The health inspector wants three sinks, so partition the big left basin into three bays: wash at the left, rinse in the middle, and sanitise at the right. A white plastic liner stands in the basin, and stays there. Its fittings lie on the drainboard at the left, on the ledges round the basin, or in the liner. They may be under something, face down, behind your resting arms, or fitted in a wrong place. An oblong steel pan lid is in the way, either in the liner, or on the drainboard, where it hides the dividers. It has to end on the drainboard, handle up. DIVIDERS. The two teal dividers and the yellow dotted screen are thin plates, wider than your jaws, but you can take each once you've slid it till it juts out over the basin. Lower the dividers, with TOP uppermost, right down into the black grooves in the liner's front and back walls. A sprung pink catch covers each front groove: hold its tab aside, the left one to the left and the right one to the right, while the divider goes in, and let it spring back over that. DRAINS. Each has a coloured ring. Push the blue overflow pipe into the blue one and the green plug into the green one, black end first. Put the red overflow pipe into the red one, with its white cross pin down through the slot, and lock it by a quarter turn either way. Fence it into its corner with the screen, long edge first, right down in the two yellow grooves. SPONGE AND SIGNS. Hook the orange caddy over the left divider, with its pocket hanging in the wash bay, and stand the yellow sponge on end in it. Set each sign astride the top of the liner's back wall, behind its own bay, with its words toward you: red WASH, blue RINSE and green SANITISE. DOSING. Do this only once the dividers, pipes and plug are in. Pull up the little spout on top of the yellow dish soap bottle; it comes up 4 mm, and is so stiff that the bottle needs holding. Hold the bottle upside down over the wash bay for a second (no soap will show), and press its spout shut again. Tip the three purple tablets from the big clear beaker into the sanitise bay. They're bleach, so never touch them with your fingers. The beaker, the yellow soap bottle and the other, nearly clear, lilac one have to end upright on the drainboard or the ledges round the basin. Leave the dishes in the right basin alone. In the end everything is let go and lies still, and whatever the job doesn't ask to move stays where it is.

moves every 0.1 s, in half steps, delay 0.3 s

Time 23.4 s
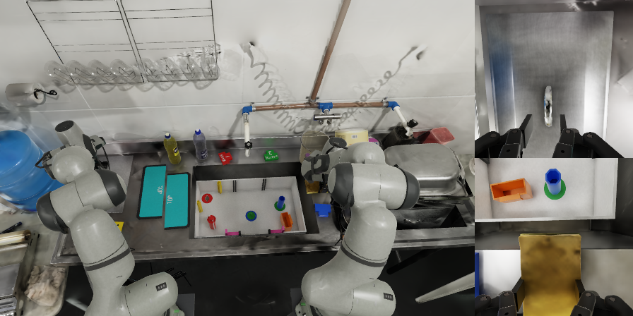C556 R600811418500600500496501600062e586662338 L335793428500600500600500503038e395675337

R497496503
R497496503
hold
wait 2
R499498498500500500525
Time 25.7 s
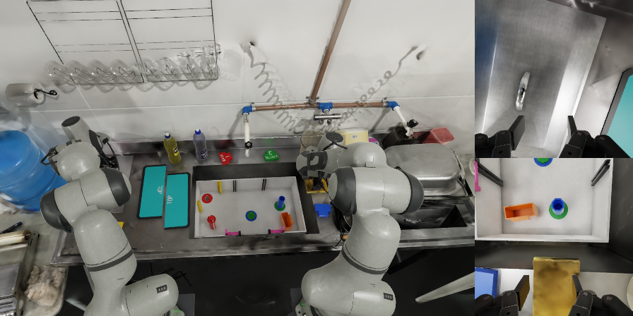C556 R588802417494600498492502600057e584657332 L348790426506600494595496532058e399672337

R466516493499496507500 L523492492497486497500
R453518492498494510500 L530492494494478496500
R427524487498494512500 L543488495494476496500
R459516496501496506500 L526492495497486499500
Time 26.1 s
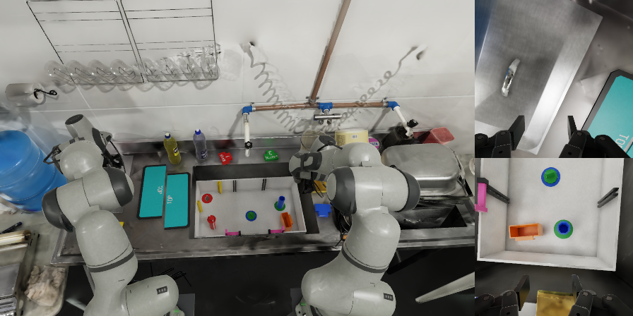C556 R578805414488599496488503599057e583658333 L355788425510599492589494545058e402670336

R465514493499496507500 L523494492497486499500
R452518490498494510500 L529494492496480495500
R430524488498494512500 L543488493494478496500
R459516496501496506500 L524490496497486497500
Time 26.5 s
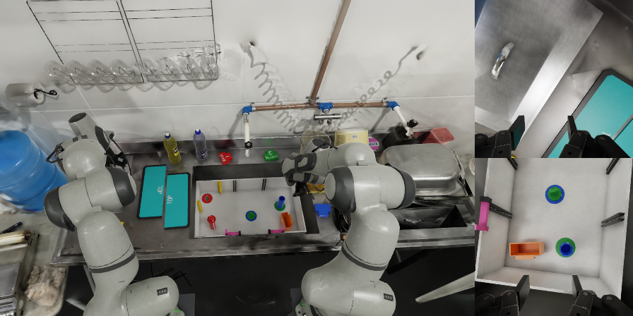C556 R566809411482598493484504599057e583659336 L361787424513599490581495559058e404668336

R463514494498496505500 L524492494495486498500
R450518491497494508500 L531494491492478497500
R427526487497494512500 L543490495492478497500
R460516497499498507500 L527492497497488499500
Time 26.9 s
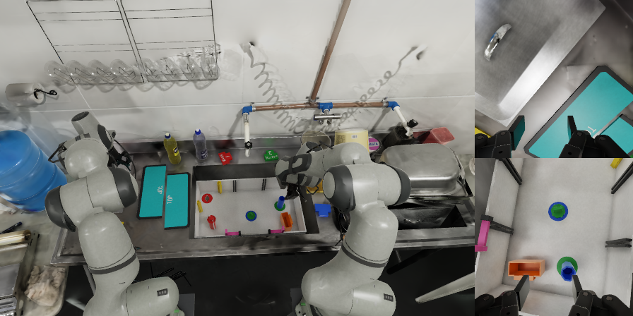C556 R556812409477597491480504598057e582661338 L367785423517598489573495568058e406667335

R466512497499496507500 L521492493495486498500
R449514493499494509500 L529492492493478499500
R429526487498494512500 L543488495490478498500
R459518496501496506500 L527492497496488500500
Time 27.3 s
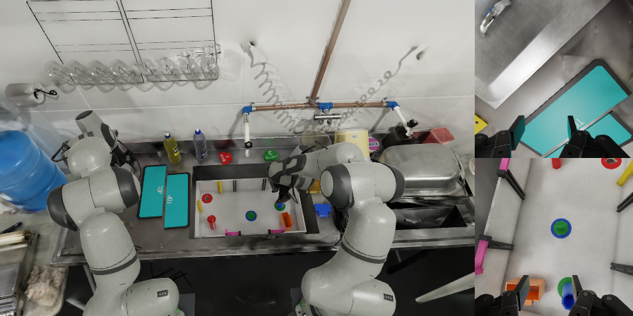C556 R545816407472595488476505597057e581665342 L374783422521597486562498579058e408666334

R464514498499496507500 L521494493495486498500
R449514493498494510500 L527492493492478497500
R429524487497494512500 L543488493490478496500
R459518496499498507500 L527492497493488499500
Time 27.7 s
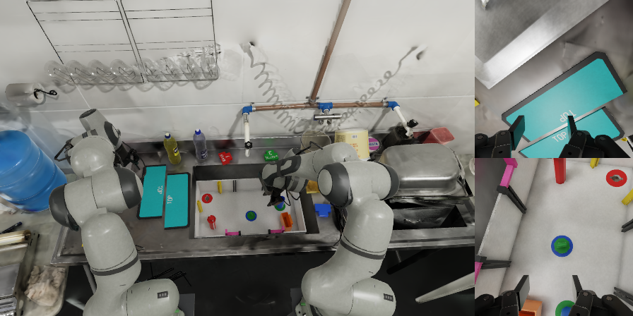C556 R535819404467593486472505596057e581668345 L380782421523596484553502585058e409665334

R462514499499496507500 L524492496493488499500
R449514493498494510500 L530492494491480499500
R427524487498494512500 L542488495488478498500
R459518496501496506500 L527492497495488498500
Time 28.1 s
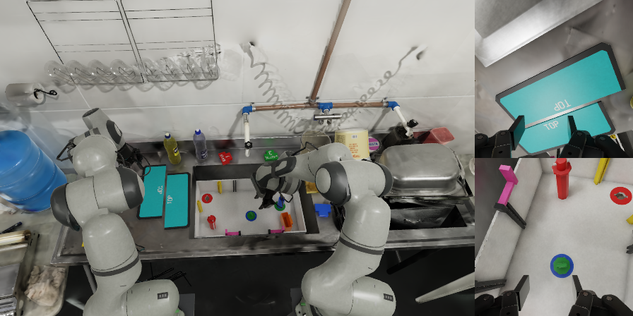C556 R524823402462591482468505595057e580673349 L387780420527594481540507592058e411665334

R462514497499496507500 L522492495495488498500
R450514495498496510500 L530492494491480499500
R428524489497494514500 L544488492488478498500
R458518494499496507500 L529492496495488498500
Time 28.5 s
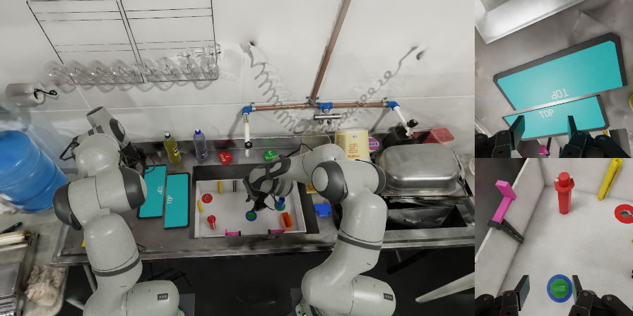C556 R513827399458588479464505593057e579678353 L393778419531593478528513595058e413664334

R462512499499498507500 L522494495495486498500
R450512495499496509500 L530492494490480498500
R427524487498494512500 L547488493488478498500
R457520496499496507500 L529492496494488501500
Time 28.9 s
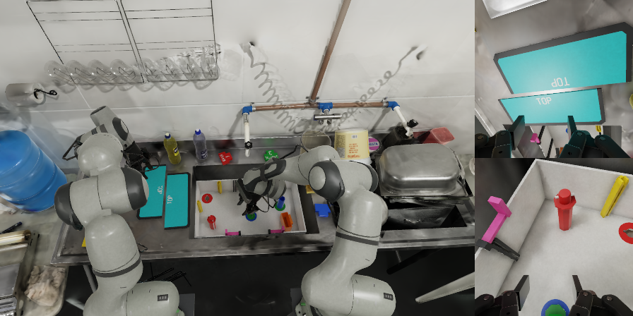C556 R503830397453585476461504592057e578684356 L400777418534591476517519597058e414663333

R461514499499496507500 L525492494496488500500
R452512494498494510500 L532490493491480499500
R430524488498494512500 L547488493488476498500
R457520496501496506500 L529492496493488499500
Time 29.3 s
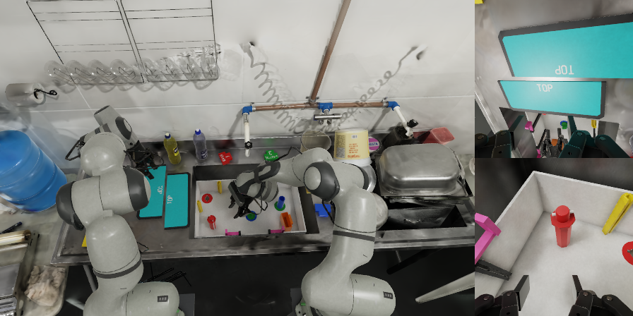C556 R492834395449582473457503590057e576691359 L406775417537589475505525597058e415662333

R461512499499496507500 L526494495495488498500
R452510494498496510500 L534490492491480499500
R431524490497494512500 L549488492489478500500
R456522495501496506500 L531492496494488501500
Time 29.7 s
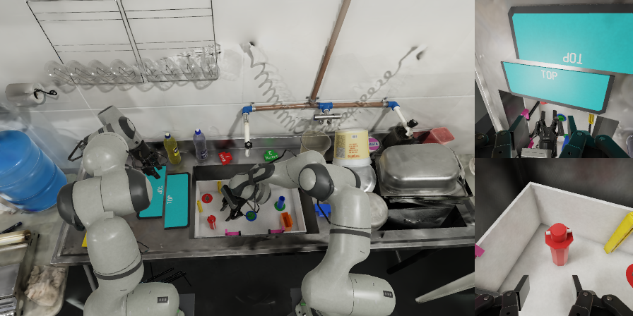C556 R481837392445578469453502588057e573699362 L413773416542587474491532594058e417661331

R487504505 L537490495491482499500
R508492508 L553486491487468499500
R505496502 L546488491491480499500
L539490494494484501500
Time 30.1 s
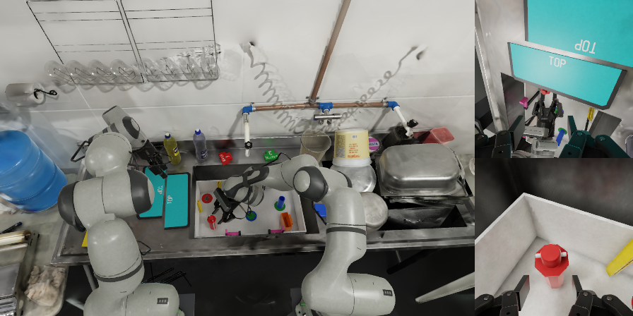C556 R472841390442575467451500587057e570705363 L421771415545585473478540589058e419659330

L535492496489478500500
L544490492491480499500
L528492495496490500500
L519496498497490499500
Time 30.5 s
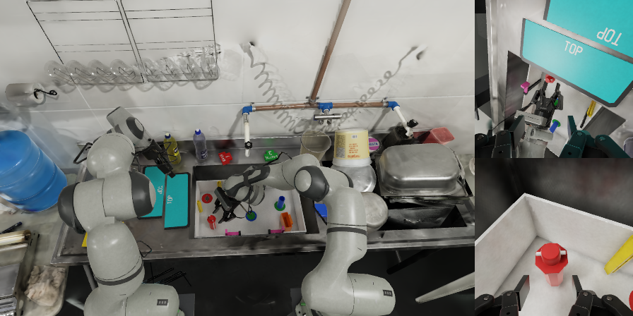C556 R472840390442575467451500587057e571704363 L431769414549583474464547581058e421658328

L519496498496488500500
L524496496496490500500
L521494498496492500500
L514496498497492499500
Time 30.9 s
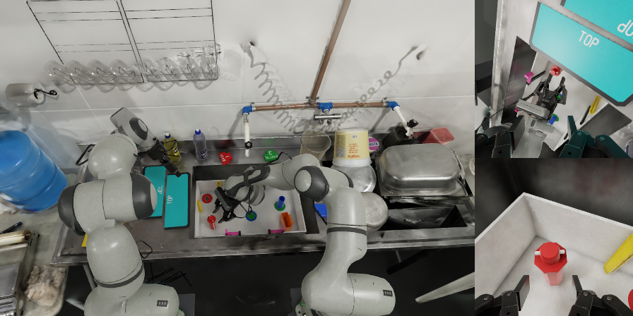C556 R472840391442575467451500587057e571704363 L436767413551582474458550576058e422656326

L514496496497492499500
L516496497498492501500
L516498497498492501500
L511500500
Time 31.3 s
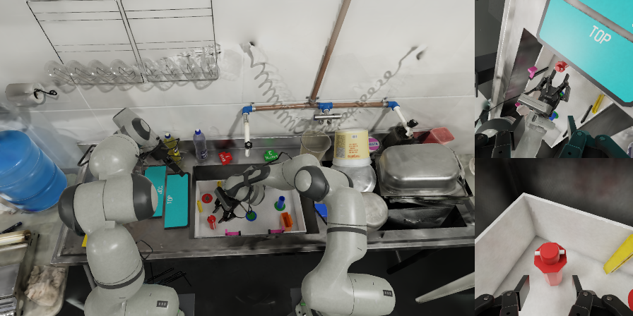C556 R472840391442575467451500587057e571704363 L440766412553581475453553571058e423656325

hold
hold
hold
hold
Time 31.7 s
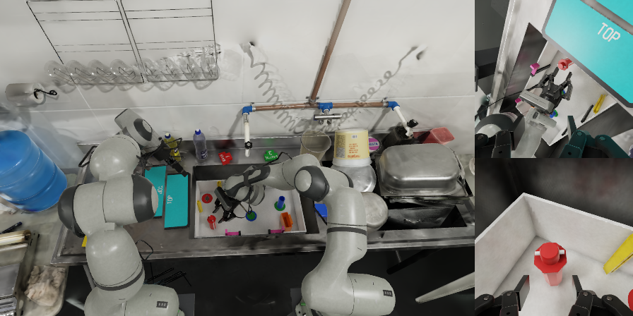C556 R472840391442575467451500587057e571704363 L442766412553581475451553569058e423655324

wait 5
R489514494500496500500
R480526489500492500500
R477532488499492498500
R490520496
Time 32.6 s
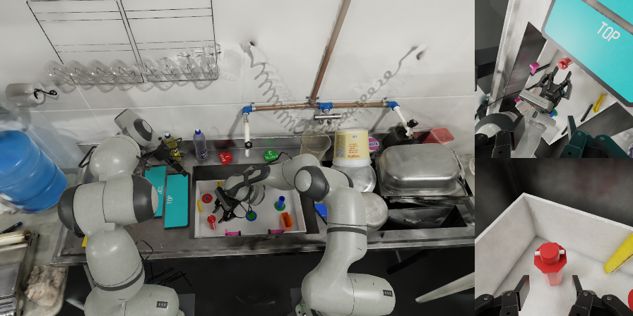C556 R472840390442574467450500587057e571705363 L442766412553581476451553569058e423655324

R493510499
R494510496
R490514491
R489514494
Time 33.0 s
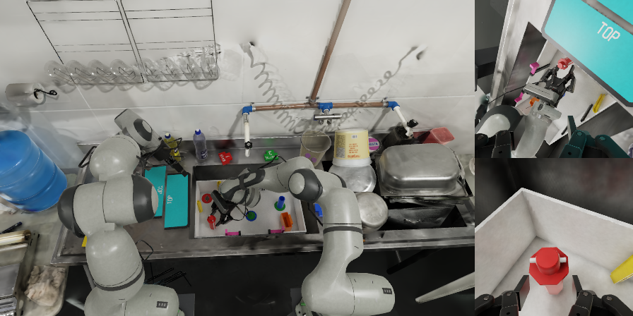C556 R469845388444575465447501585057e567710364 L442766412554581476451553569058e423655324

R490512498
R493512499
R494512496
R496508495
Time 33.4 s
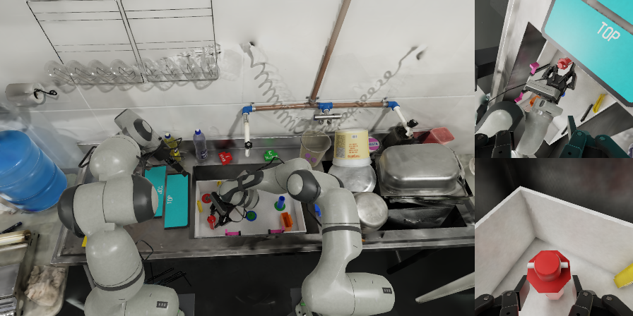C556 R466848387444574464447501585057e566711364 L442766412554581476451553569058e423655324

R497504499
hold
hold
hold
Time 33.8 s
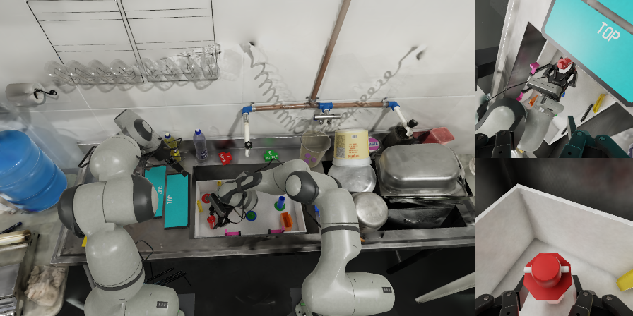C556 R465849386444574464447501585057e565713364 L442766412554581476451553569058e423655324

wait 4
R500500500500500500460
R500500500500500500460
R500500500500500500460
R500500500500500500460
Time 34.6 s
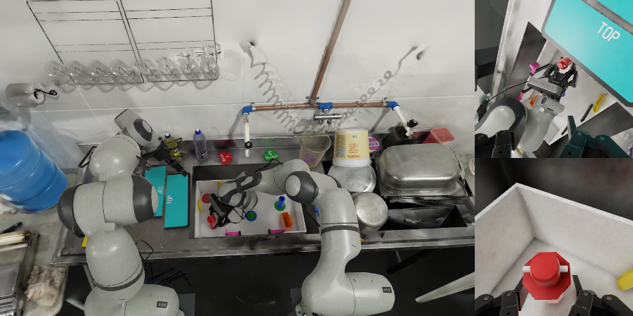C556 R466850386444575464447501585054e564713364 L442766412554581476451553569058e423655324

R500500500500500500464
R500500500500500500466
R500500500500500500466
R500500500500500500466
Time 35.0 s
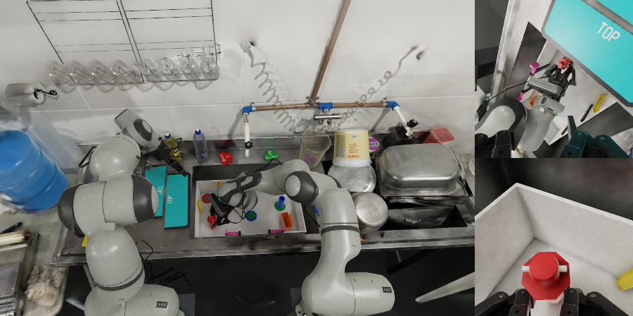C556 R465850386444575464447501585033e564713364 L442766412554581476451553569058e423655324

R500470500 L516524491
R502440499 L531548485
R501444497 L528542488
R506474493486510497490 L523538492
R505500491472520496490 L525540487
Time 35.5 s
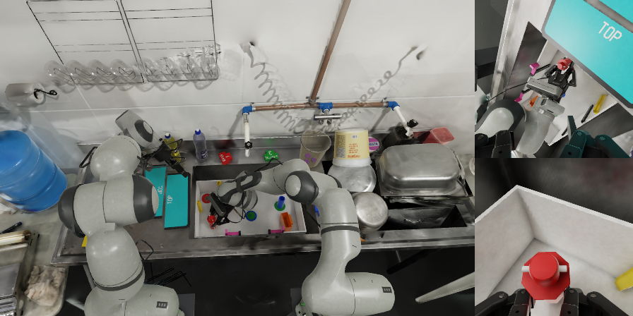C556 R465847387444575465447501585033e565711364 L444769411554581476451553569058e424655324

R501500497482512499490 L523538488
R499498503483514496490 L513518499
R499504494475520493490 L496492506
R502510495471522493490 L496494500
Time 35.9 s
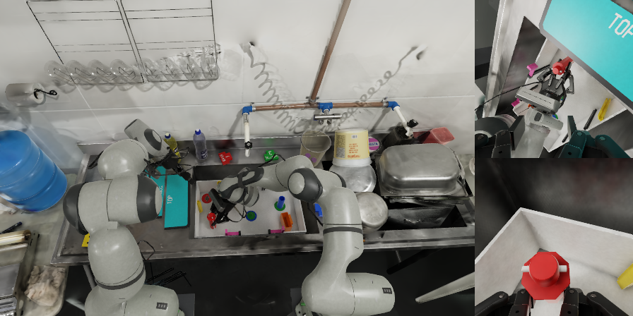C556 R466841386443572461454511588033e566707363 L449778408553581476451553569058e425656325

R503510497469522494490
R500508496471522493490
R500508496471524493490
R501510497471524493490
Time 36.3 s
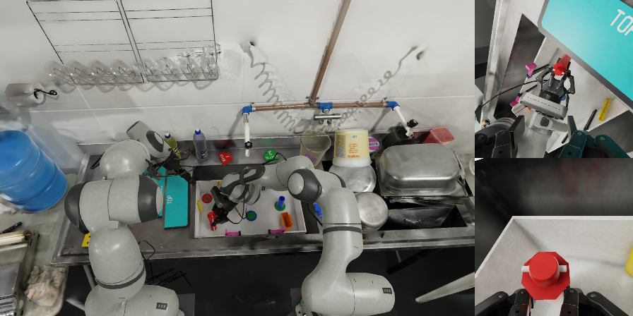C556 R467842385440567456469530590033e566709364 L450778408554581476451553569058e426656326

R503510497469522494490
R503508497469522494490
R501508497471522493490
R501506497471522493490
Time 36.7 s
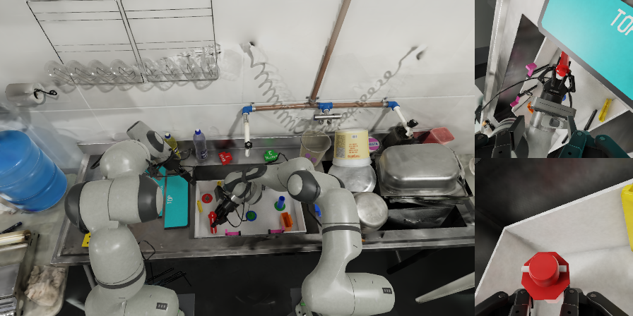C556 R467844383435560453489554583033e567714364 L450778408553581476451553569058e426656326

R500504496471522493490
R501502497470522495490
R499500498469522494490
R498498501469522494490
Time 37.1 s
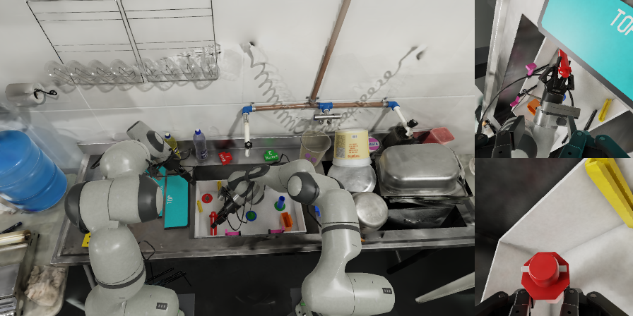C556 R467845383431553451506572569033e568718365 L450778408553581476451553569058e426656326

R498494501471522493490
R496490500469520494490
R497488499467520494490
R496486502467520494490
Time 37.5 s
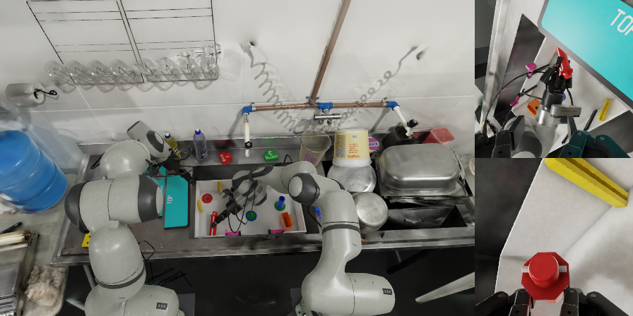C556 R467845383426547452519583552033e569720365 L450778408553581476451553569058e426656326

R497484503469520494490
R494480502469518494490
R494480502466518493490
R496480500466520493490
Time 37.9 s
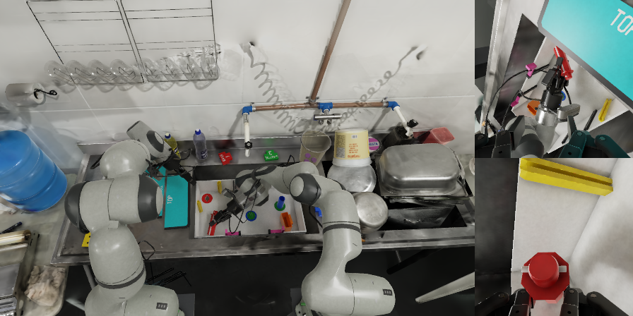C556 R466842383421539453530592526033e571721365 L450778408553581476451553569058e426656326

R496480502469520494490
R497478499469518494490
R496478502467518494490
R494478502467520494490
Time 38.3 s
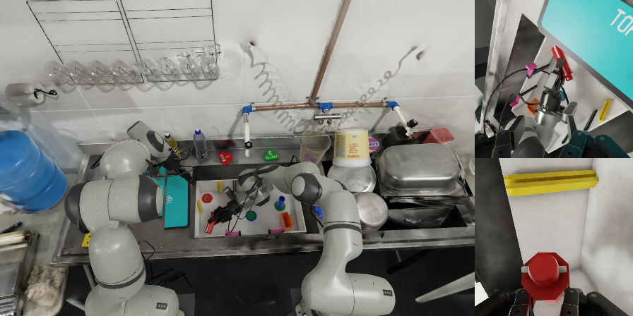C556 R465839384416533456537593498033e572721365 L450778408553581476451553569058e426656326

R494478502467520494490
R497474503467518494490
R496472506467518494490
R497470508466518497490
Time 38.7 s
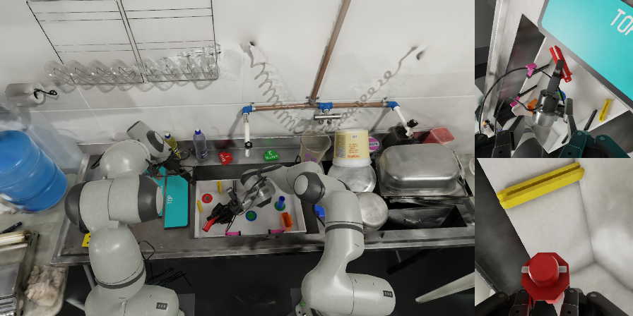C556 R464835384412526461539587470033e574720365 L450778408553581476451553569058e426656326

R498468510467516499490
R497464514466516501490
R496460517466516501490
R496458517466516501490
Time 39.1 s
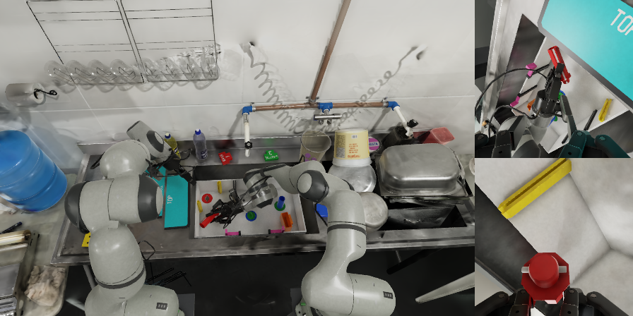C556 R463829386408520468536575444033e577718365 L450778408553581476451553569058e426656326

R497456519464514502490
R498452520466514506490
R499452522466514506490
R500452522466516506490
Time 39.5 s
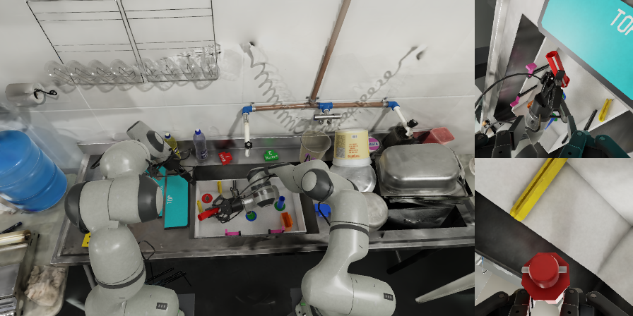C556 R461820391404511476526555421033e581716365 L450778408553581476451553569058e426656326

R499450524466514506490
R499450522464514507490
R498452525464514507490
R498472512482508503490
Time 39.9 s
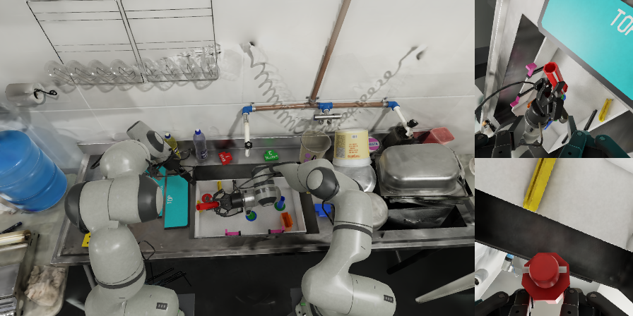C556 R461812396401502484516536408033e584714365 L450778408553581476451553569058e426656326

R499474509484506504490
R499472513478508505490
R500468515478510505490
R502482506487506501490
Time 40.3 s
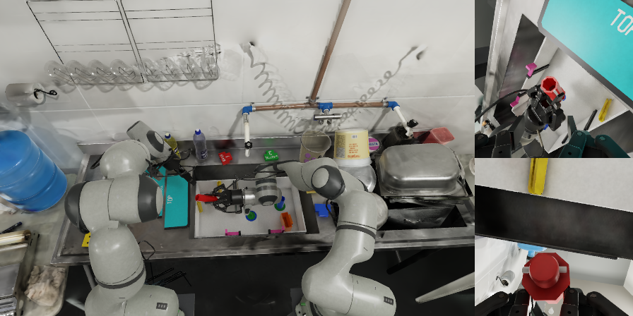C556 R460804400400496492507517402033e587712364 L450778408553581476451553569058e426656326

R501484502492504501490
R500484504490504502490
R501482508488504503490
R502484506489504500490
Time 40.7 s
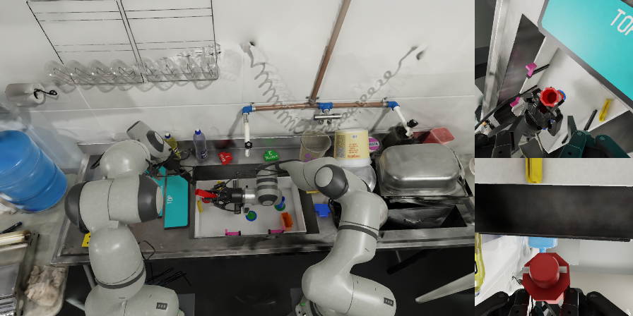C556 R460799403400493498501505400033e589710364 L450778408553581476451553569058e426656326

R500486504489504500490
R500484504490504502490
R501486506492504501490
R503492501
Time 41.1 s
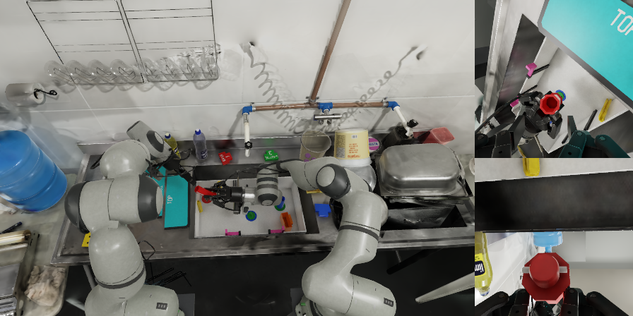C556 R460797404400492502498497400033e589709364 L450778408553581476451553569058e426656326

R501496497
hold
hold
hold
